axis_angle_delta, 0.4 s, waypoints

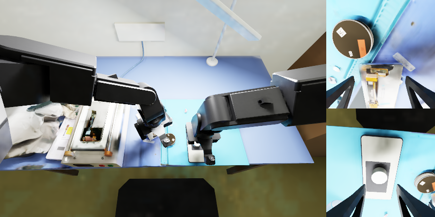R 394 -106 60, 0 -1 -100, -7 100 -1, 49. L 445 56 31, 2 -2 -100, -50 86 -3, 82. Base. Camera 221 25 587, 50 -1 -86, -1 -100 0

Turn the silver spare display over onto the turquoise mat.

right position: 0.2 0.1 0.6; gripper: 4.9
left position: 0.0 0.0 -0.3; rotation: -0.28 -0.96 0.06 0.8; gripper: 8.3
